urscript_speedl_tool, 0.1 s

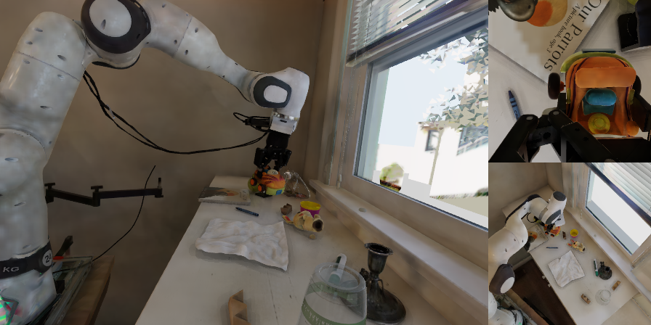R 93 148 806, -16 96 21, 81 0 59, 66. Camera 253, 1 14 99, 100 -9 0

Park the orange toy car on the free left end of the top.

speedl(in_tool([0.251, -0.078, -0.011, 0.02, -0.14, -0.14]), a=5)
rq_move(181)
